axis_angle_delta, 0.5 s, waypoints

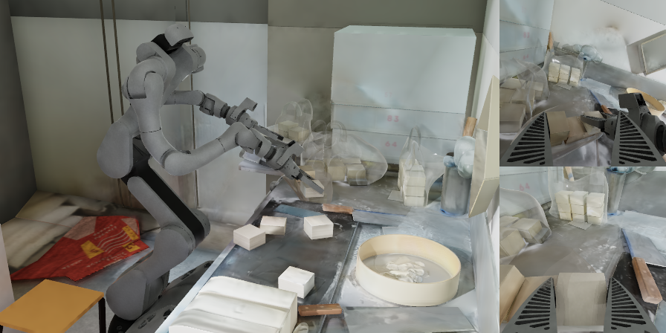R 532 167 79, 68 40 -62, 50 -86 0, 95. L 344 249 236, 94 -3 -35, 8 -95 31, 119. Camera 934 -1729 861, -32 88 -34, 94 34 0

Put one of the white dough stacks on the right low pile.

right position: 0.0 -0.1 -0.1; rotation: -0.91 0.07 -0.41 0.2; gripper: 11.2
left gripper: 11.9
